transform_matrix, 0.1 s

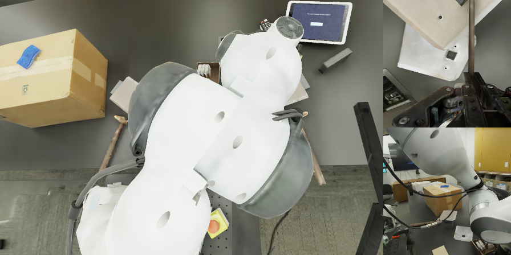R 567 -275 165, 11 20 -97, -89 45 -1, 10. Camera 147 -203 954, 28 20 -94, 3 -98 -20
matrix: -0.437 -0.892 0.112 0.567 -0.869 0.451 0.203 -0.275 -0.231 -0.008 -0.973 0.165; gripper: 0.010

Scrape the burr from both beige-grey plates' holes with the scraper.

matrix: -0.447 -0.888 0.108 0.569 -0.862 0.460 0.212 -0.274 -0.238 0.002 -0.971 0.166; gripper: 0.000
